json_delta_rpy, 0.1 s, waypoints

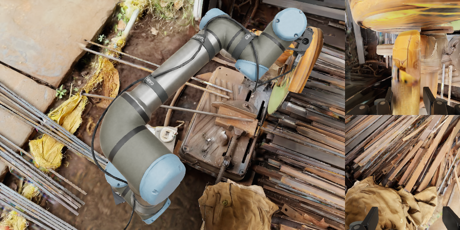R 375 -276 598, 47 0 -88, 2 -100 1, 88. L 627 426 604, 33 36 -87, -59 -64 -49, 44. Camera 112 -20 1420, 12 35 -93, 94 -34 0

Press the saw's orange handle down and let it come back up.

{"left": {"position": {"x": 36.9, "y": 34.9, "z": 14.0}, "rotation": {"roll": -2.1, "pitch": 1.9, "yaw": -0.1}}}
